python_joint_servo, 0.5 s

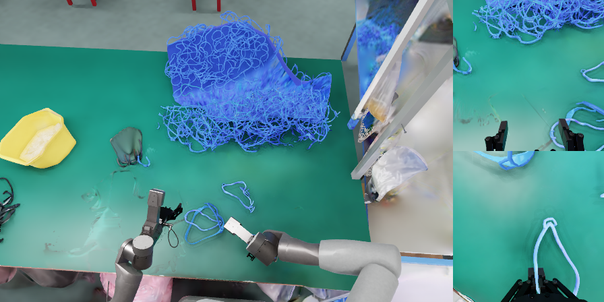R joints 84 35 -115 -111 114 49 -47, 348 -101 36, 21 2 -98, 78 -61 15, 4. L joints 8 26 6 -126 -38 57 20, 464 227 142, 80 -13 -59, -16 -99 0, 70. Camera 62 -5 1261, 50 3 -87, 6 -100 1
right.servo_j([1.461, 0.618, -2.006, -1.940, 1.982, 0.861, -0.815])
right.gripper.move(0.004)
left.servo_j([0.133, 0.450, 0.111, -2.199, -0.664, 1.003, 0.344])
left.gripper.move(0.070)

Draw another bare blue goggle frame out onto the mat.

right.servo_j([1.445, 0.606, -2.049, -1.923, 1.955, 0.824, -0.795])
right.gripper.move(0.020)
